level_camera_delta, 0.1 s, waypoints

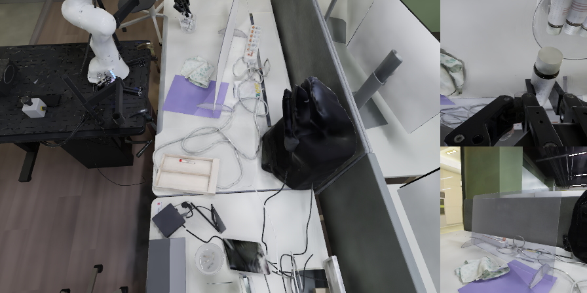R -192 1007 1409, 47 82 -32, 45 9 89, 23. Camera 1150, 0 89 45, 100 0 0

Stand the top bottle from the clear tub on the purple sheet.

R491503457491487516477
